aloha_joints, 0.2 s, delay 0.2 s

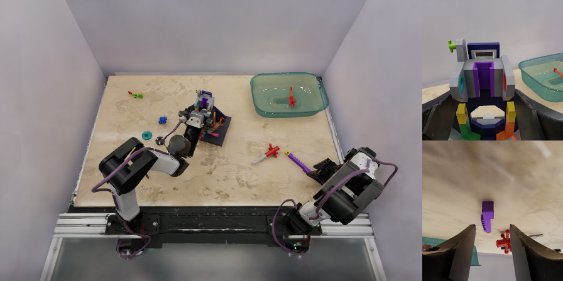R joints -48 82 44 -52 -15 89, 203 -409 48, 18 18 -97, -68 73 1, 46. L joints -43 105 38 87 -21 10, 392 39 219, 90 -32 31, -33 -94 -2, 71. Camera -155 12 954, 48 0 -87, 0 -100 0
[-0.745, 1.826, 0.665, 1.518, -0.375, 0.169, 0.83, -0.836, 1.435, 0.775, -0.914, -0.266, 1.558, 0.54]

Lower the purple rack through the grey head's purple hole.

[-0.745, 1.826, 0.665, 1.518, -0.375, 0.169, 0.81, -0.818, 1.483, 0.733, -0.812, -0.271, 1.578, 0.45]
